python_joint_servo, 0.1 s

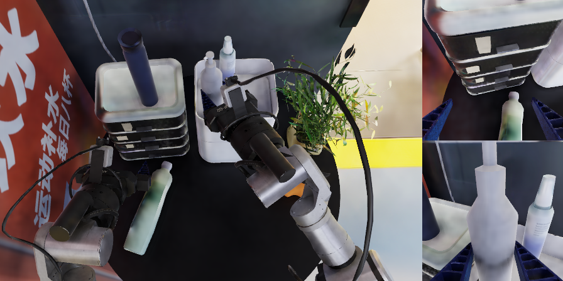R joints -43 -19 21 -102 -17 48 -74, 590 11 346, 84 49 -22, 50 -86 0, 49. L joints -9 8 8 -137 14 84 91, 443 227 240, 80 -11 -59, -12 -99 2, 103. Camera 154 7 1059, 39 1 -92, 1 -100 0
right.servo_j([-0.747, -0.323, 0.373, -1.788, -0.292, 0.839, -1.300])
right.gripper.move(0.049)
left.servo_j([-0.151, 0.146, 0.143, -2.384, 0.245, 1.461, 1.591])
left.gripper.move(0.103)

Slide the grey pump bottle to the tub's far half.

right.servo_j([-0.752, -0.336, 0.382, -1.793, -0.287, 0.834, -1.276])
right.gripper.move(0.006)
